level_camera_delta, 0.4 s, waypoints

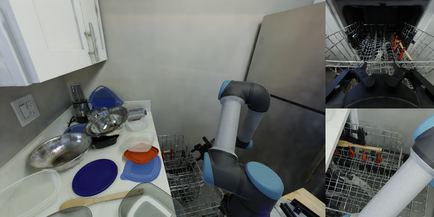R 260 780 799, -85 50 -16, -19 0 98, 85. Camera 540, 0 42 91, 100 -1 0

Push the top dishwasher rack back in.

R463497494500500500501
